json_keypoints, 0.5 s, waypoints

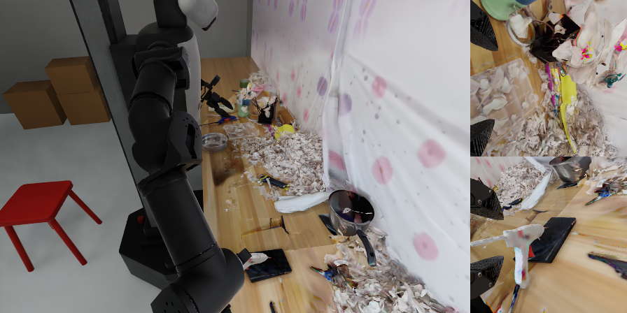R 171 -572 113, 45 62 -64, -71 -19 -68, 53. L 266 337 94, 78 -22 -58, -28 -96 -2, 92. Camera 115 -909 742, 10 79 -61, 99 -13 0
{"right": {"points": [116.9, -647.3, 190.2, 196.4, -565.5, 138.2, 145.1, -579.3, 88.7]}, "left": {"points": [171.9, 363.0, 164.2, 250.4, 283.1, 93.4, 281.6, 391.1, 95.3]}}

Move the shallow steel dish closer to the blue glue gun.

{"right": {"points": [98.6, -673.4, 216.6, 178.6, -592.1, 164.2, 126.3, -606.2, 114.3]}}
